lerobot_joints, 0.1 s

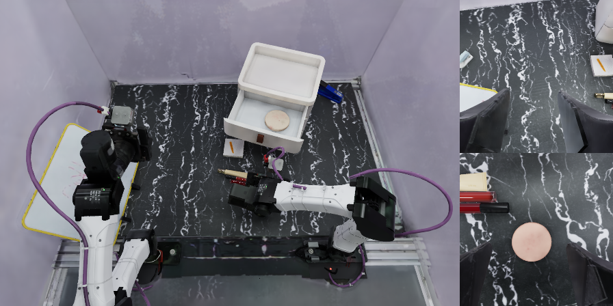R joints 71 90 59 -56 45 84, 179 -82 85, 69 -20 -70, -26 -97 3, 80. L joints 1 42 63 -39 9 3, 251 286 323, 94 -14 -31, -14 -99 -1, 54. Camera -178 32 975, 50 0 -87, -1 -100 -1
{"right_j1.pos": 71.2, "right_j2.pos": 90.1, "right_j3.pos": 59.2, "right_j4.pos": -56.5, "right_j5.pos": 44.8, "right_j6.pos": 84.3, "right_grip.pos": 88, "left_j1.pos": 1.4, "left_j2.pos": 42.4, "left_j3.pos": 62.9, "left_j4.pos": -39.0, "left_j5.pos": 8.9, "left_j6.pos": 2.9, "left_grip.pos": 59}

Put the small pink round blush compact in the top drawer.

{"right_j1.pos": 71.2, "right_j2.pos": 90.8, "right_j3.pos": 57.9, "right_j4.pos": -54.6, "right_j5.pos": 44.6, "right_j6.pos": 84.2, "right_grip.pos": 87, "left_j1.pos": 1.4, "left_j2.pos": 42.4, "left_j3.pos": 62.9, "left_j4.pos": -39.0, "left_j5.pos": 8.9, "left_j6.pos": 2.9, "left_grip.pos": 59}
